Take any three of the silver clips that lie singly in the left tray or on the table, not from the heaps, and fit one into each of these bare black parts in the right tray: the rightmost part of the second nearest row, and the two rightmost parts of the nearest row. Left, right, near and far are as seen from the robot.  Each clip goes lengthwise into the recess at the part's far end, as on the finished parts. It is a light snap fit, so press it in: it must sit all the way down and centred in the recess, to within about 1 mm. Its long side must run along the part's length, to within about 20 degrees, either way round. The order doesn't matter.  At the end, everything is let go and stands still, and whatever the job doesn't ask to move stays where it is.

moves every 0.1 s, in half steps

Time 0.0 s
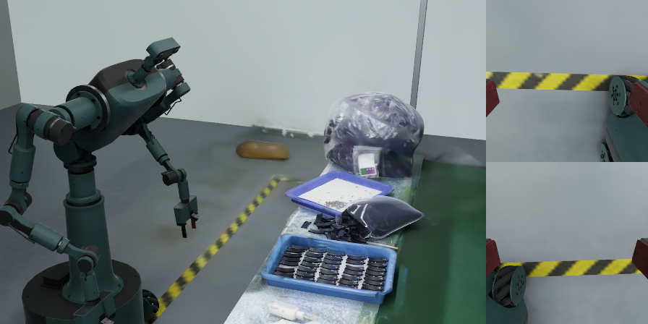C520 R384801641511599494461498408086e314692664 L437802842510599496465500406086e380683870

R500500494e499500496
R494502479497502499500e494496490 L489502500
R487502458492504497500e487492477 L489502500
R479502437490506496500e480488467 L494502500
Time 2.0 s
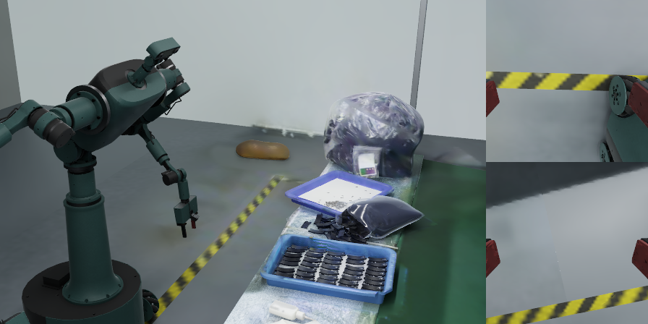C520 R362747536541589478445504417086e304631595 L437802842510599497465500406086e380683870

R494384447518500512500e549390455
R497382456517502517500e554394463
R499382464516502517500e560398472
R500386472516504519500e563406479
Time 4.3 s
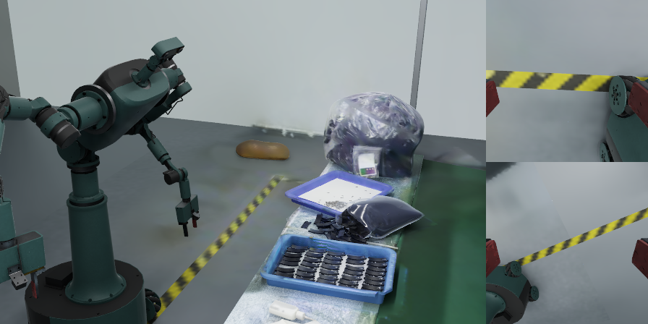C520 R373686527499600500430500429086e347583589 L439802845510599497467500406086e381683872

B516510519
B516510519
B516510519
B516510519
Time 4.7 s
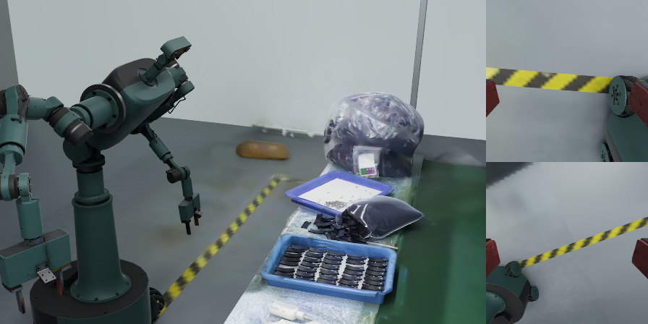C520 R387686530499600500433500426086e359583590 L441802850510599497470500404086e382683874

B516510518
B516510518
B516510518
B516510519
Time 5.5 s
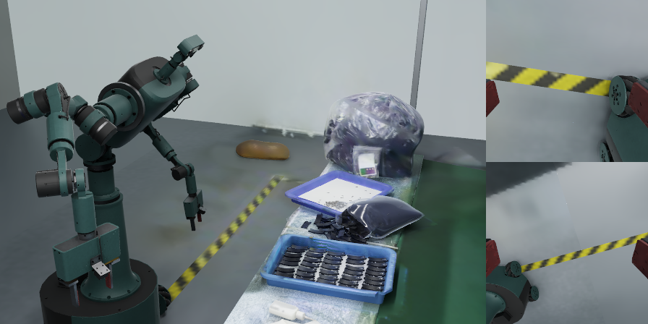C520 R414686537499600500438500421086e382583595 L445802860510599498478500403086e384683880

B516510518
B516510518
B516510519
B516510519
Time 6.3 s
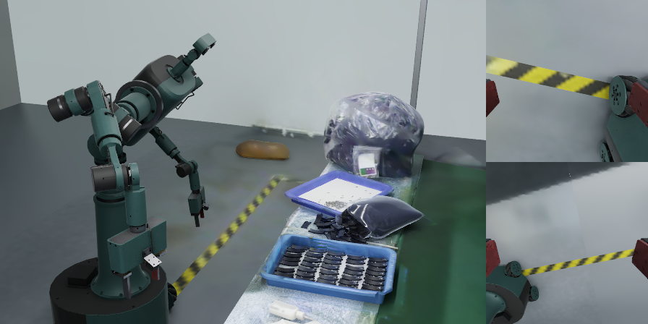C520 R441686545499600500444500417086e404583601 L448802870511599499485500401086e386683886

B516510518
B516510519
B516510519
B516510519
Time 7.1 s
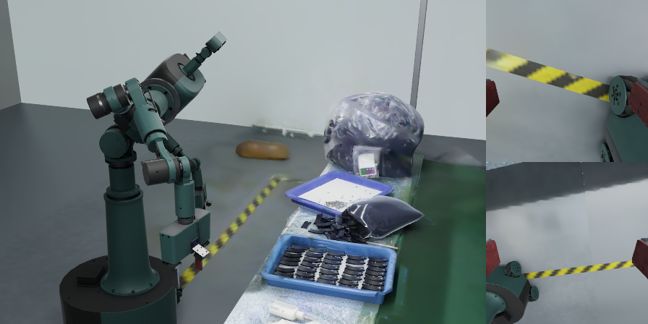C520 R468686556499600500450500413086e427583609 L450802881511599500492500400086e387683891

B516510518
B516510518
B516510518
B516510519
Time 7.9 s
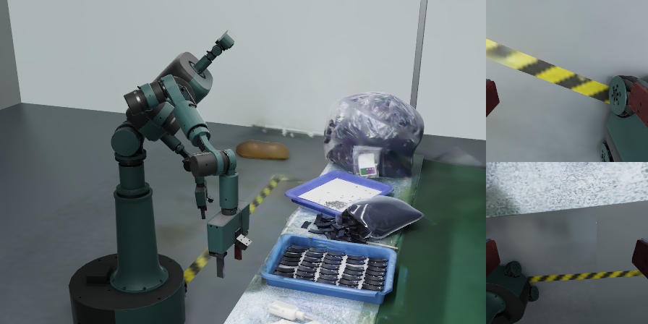C520 R493686569499600500457500410086e448583619 L452802891511599500499500400086e388683897

B516510518
B516510518
B516510519
B516510519
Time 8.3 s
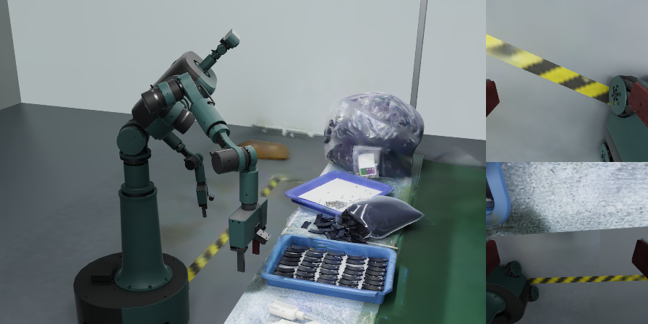C520 R505686576499600500460500408086e459583624 L452802897511599501503500400086e388683900

B516510519
B516510519
B516510519
B516510518
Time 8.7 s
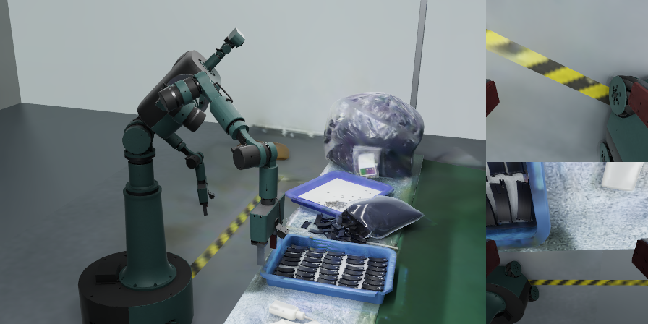C520 R517686584499600500464500407086e469583630 L452802902511599501507500400086e389683903

B516509518
B516509518
B516509519
B516510519
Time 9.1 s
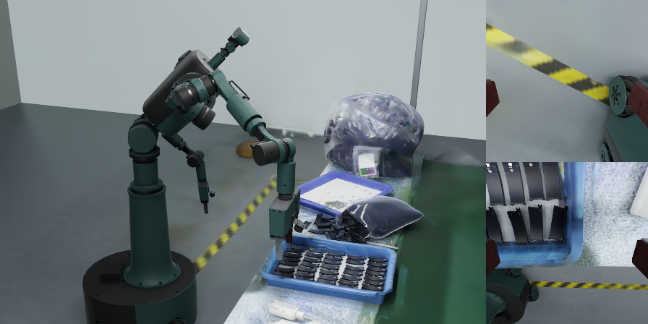C520 R529686591499600500467500406086e479583636 L452802907511599501510500401086e389683906

B516510519
B516510519
B512507513
B508504508
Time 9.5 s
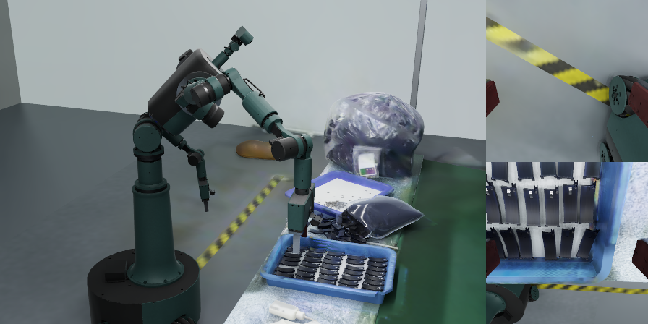C520 R540686599499600500470500404086e488583642 L452802912510599502514500401086e388683909

hold
hold
hold
hold
R510492501498502500500e505494505
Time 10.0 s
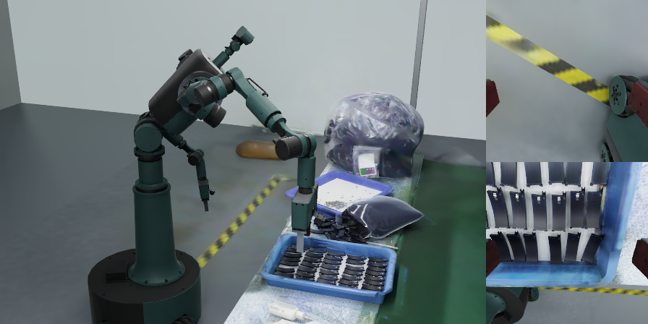C520 R542686600499600500471500404086e491582644 L452802913510599502514500401086e388683909

R539468511494504497500e520480517
R581440529489504495500e540464535
R620420553487504494500e564454554
R650412589485504492500e581450575
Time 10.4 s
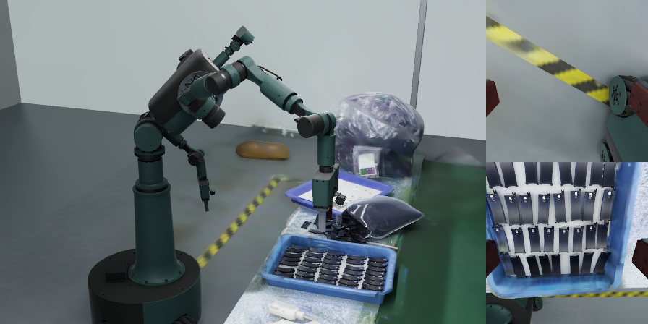C520 R561672609503600491466493406086e500575652 L452802913510599502514500401086e389683909

R669418634487502490500e593450596
R675436681491498491500e601460613
R667462728495496493500e603476628
R642496768500496498500e598492639
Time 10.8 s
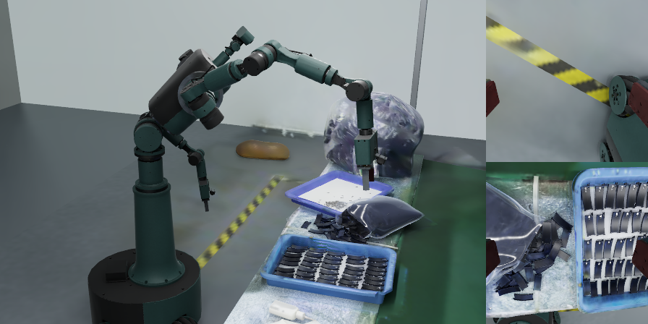C520 R597661651509599486465491407086e520568676 L452802913510599502514500401086e389683909

R607524793506494501500e587506644
R565548800507492505500e573518640
R524560791511492507500e558528632
R489566763513494510500e542532616
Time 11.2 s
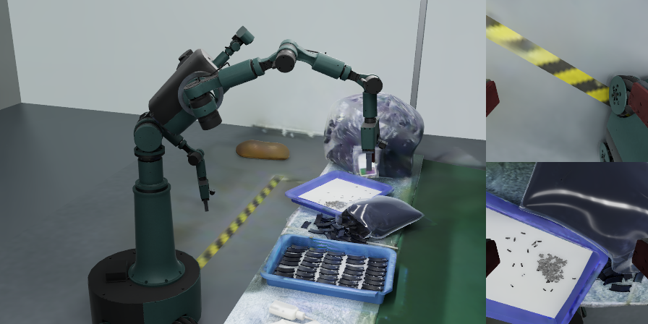C520 R609670707507600493468496405086e535572703 L452802913510599502514500401086e388683909

R470558718511496511500e528532596
R463546661509496511500e519528571
R474528591505496507500e509516541
R490510533e502506514
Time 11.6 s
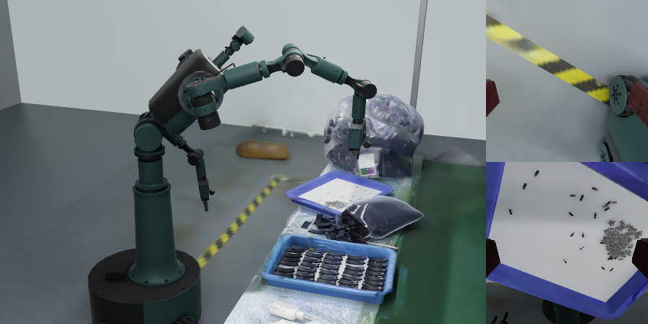C520 R603680743499600500471500404086e540577719 L452802913510599502515500401086e388683909

R497500506
hold
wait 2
R492514497498496500500e500502498
R470546496496482501500e503504490
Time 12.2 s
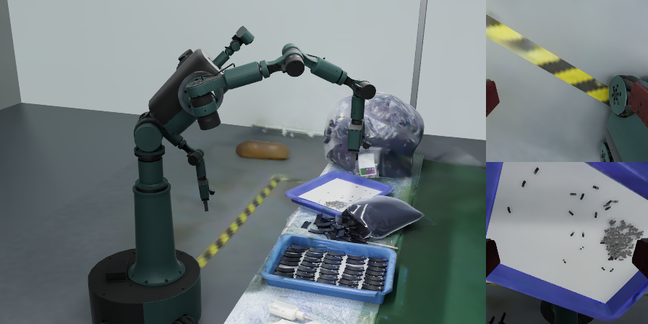C520 R601683743499600499474498403086e540578718 L452802913510599502515500401086e388683909

R443578501494464503500e506508483
R424590512496452501500e507510479
R416584527502446500500e507510477
R423562536506450501500e507510481
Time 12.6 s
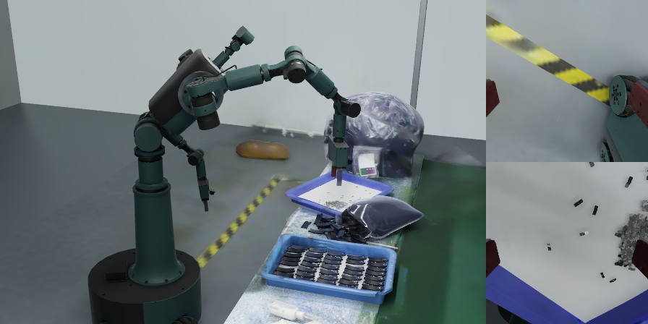C520 R585700748499600497510497401086e541580715 L452802913510599502515500401086e388683909

R452534530506468499500e504506486
R480512514504488501500e501502494
hold
hold
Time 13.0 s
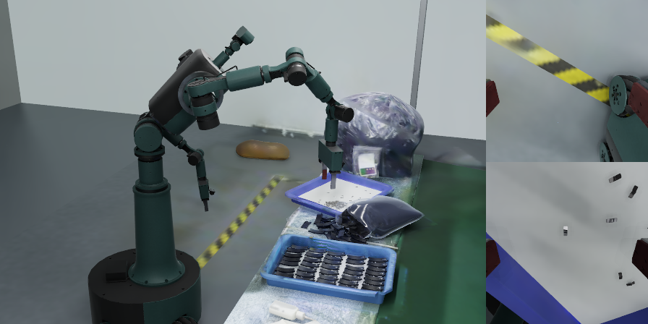C520 R581703751499600500520500402086e542580713 L452802913510599502515500401086e388683909

hold
hold
R500510500500500500460
R500524500500500500460
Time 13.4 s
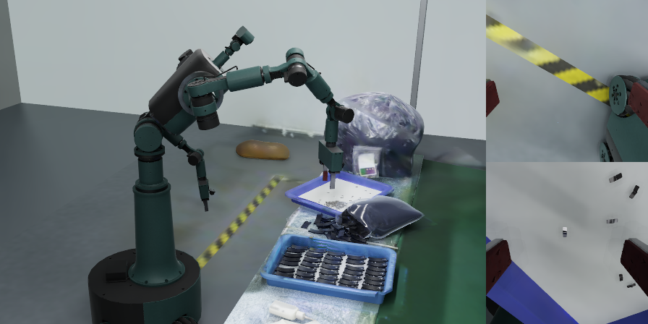C520 R581705750499600500520500402062e542581713 L452802913510599502515500401086e388683909

R500528500500500500460
R500524500500502500462
R500512500500502500475
R500502498500500500491
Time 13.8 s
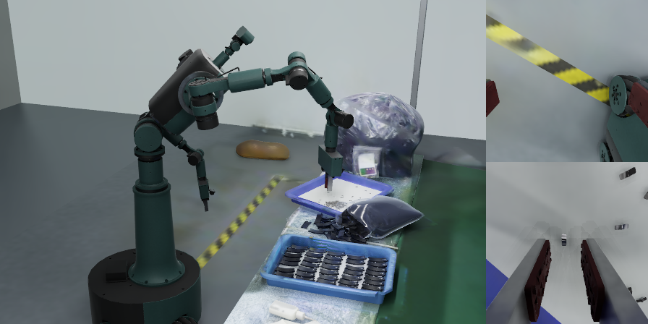C520 R581709750499600500520500402018e544584714 L452802913510599502515500401086e388683909

R500512498
R500524500
R498520500
R498514500
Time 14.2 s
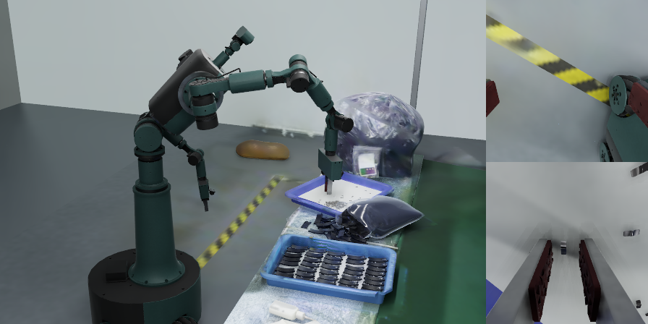C520 R581713750499600500520500402016e545587714 L452802913510599502515500401086e388683909

R500508500500500500483
R502500500500500500484
R502500500
hold
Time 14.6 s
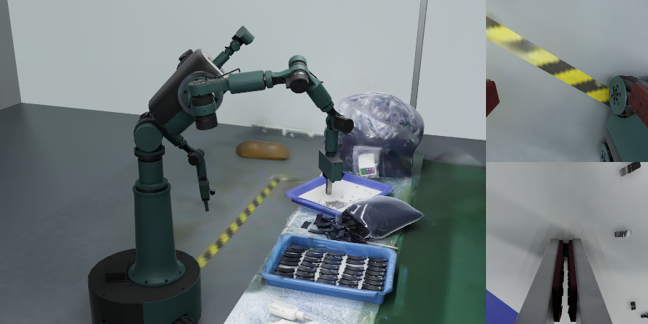C520 R581713749499600499519499402002e545587714 L452802913511599502514500401086e389683909

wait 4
R500492500
R500484502
R500478500
R500474500
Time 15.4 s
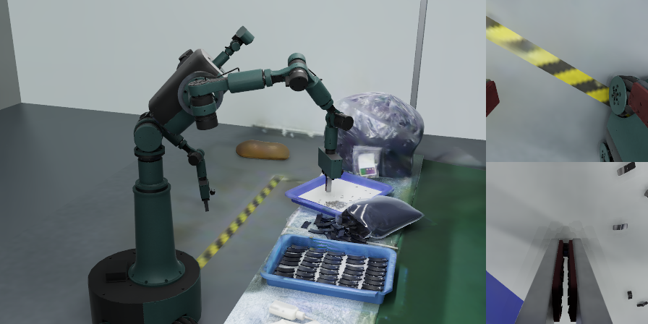C520 R580710749499600499519500402002e544585713 L452802913511599502514500401086e389683909

R502472500
R502472500
R500482500
R500482500
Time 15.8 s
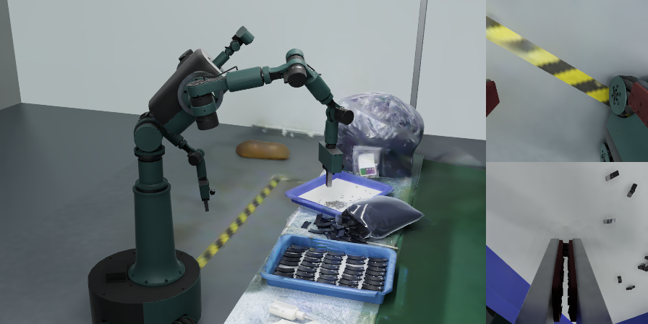C520 R580705749499600499519499402002e542581713 L452802913511599502514500401086e389683909

R500474500
R502472500
R502472500
R500482502
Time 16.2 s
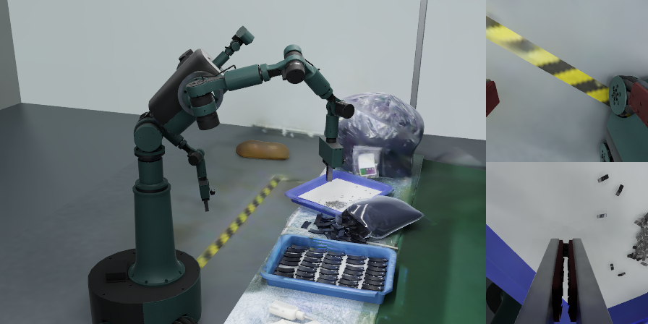C520 R581699749500600499519499402002e540578712 L452802913511599502514500401086e389683909

R500494502
hold
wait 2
R504500486498502498498e498498498
R516496452496504498498e494492483
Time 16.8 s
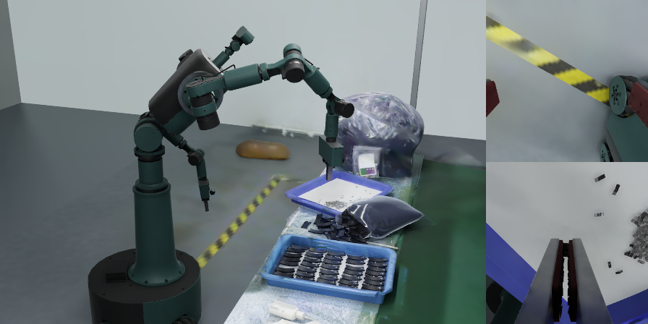C520 R581699747500600499519499402002e540577710 L452802913511599502514500401086e389683909

R530488405494508497498e490488467
R538482360492514497498e482482449
R535478321490518497498e476480434
R523474287490524497498e468478421
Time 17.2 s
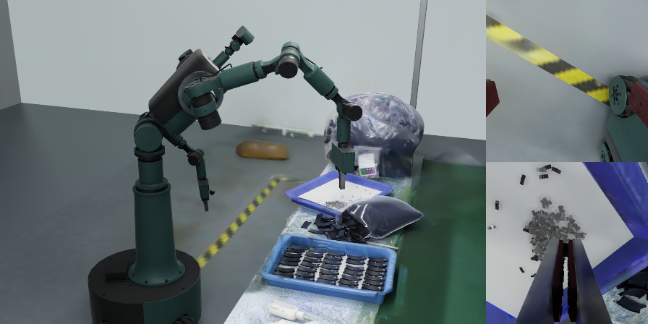C520 R589695715502600492508492401002e536573699 L452802913511599502515500401086e388683909

R506468265492526497499e457478410
R482470252496528498499e450482403
R452476248498530498499e440488399
R424484260500530498499e435496399
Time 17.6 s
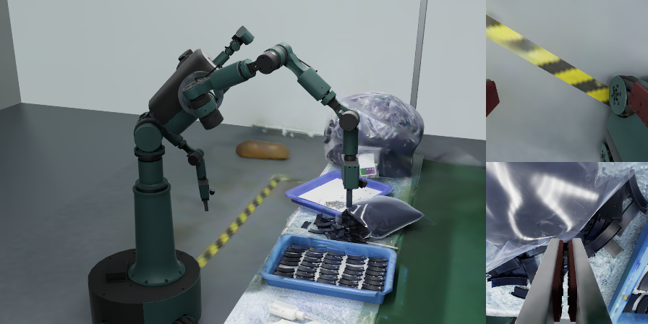C520 R583689662502599489488489401002e525571679 L452802913511599502515500401086e388683909

R398498273502528498499e431506398
R379512295506526499499e426516402
R366526323508524499499e427524410
R360536353508522501499e430530420
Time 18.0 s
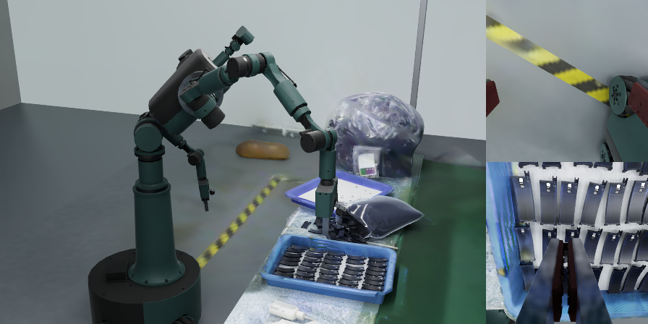C520 R556692620500600493471493405002e510574659 L452802913511599502515500401086e388683909

R369542388508520501499e436534433
R380546416508516501499e443534444
R401542441508510501499e455532458
R426534460506508501499e468524470
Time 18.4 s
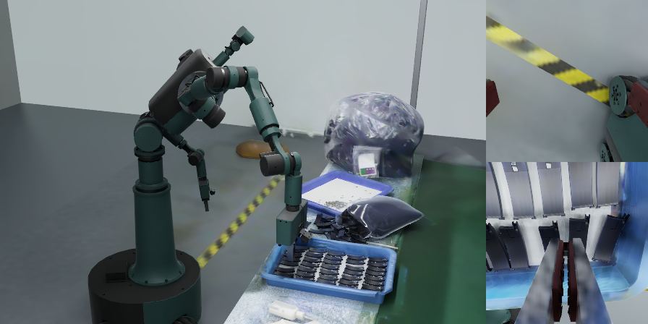C520 R532701603499600499461498408002e498580648 L452802913511599502514500401086e389683909

R456522480e480514483
R485508494e493504495
hold
hold
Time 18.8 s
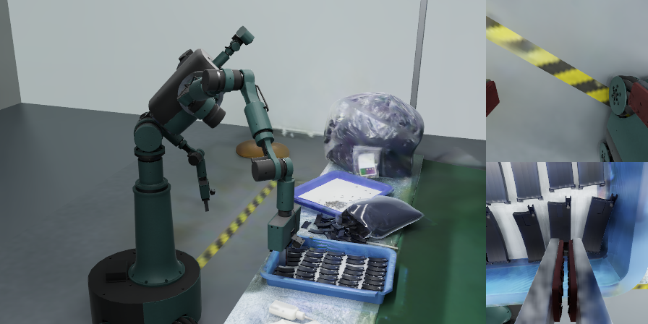C520 R528703601499600500460499408002e496582646 L452802913511599502514500401086e389683909

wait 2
R510506499
R521512497500496500499
R523514497
R516516498
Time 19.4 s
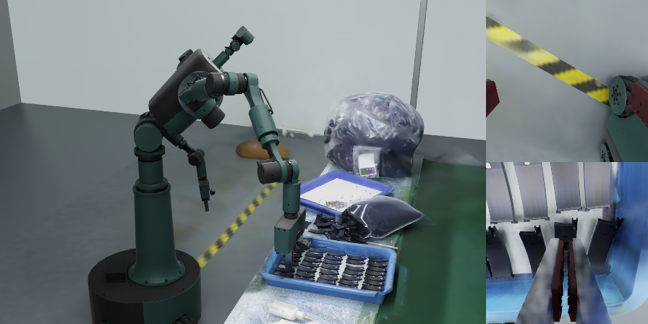C520 R533705600499600499462499408002e499585646 L452802913511599502514500401086e389683909

R508522497
R504526499
R500528500
R498526500
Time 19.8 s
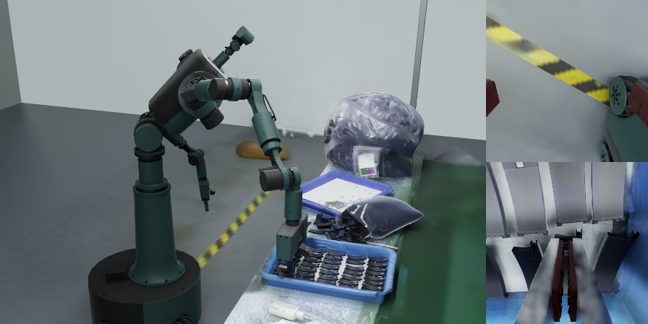C520 R533710600499600500462499408002e501589645 L452802913511599502514500401086e389683909

R498520500
R500516500
R500508500500498500514
R498502500500498500506
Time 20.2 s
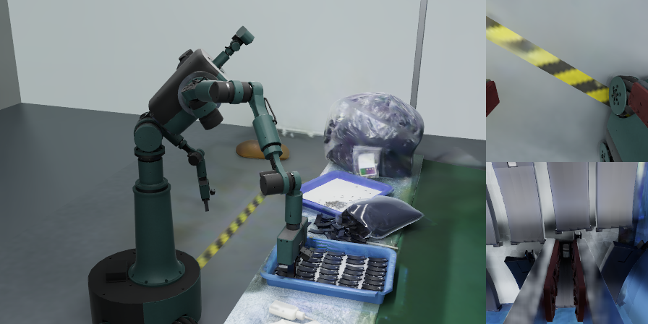C520 R534713600500600500462499407008e502590644 L453802913511599502514500401086e389683909

hold
hold
hold
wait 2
R500488502
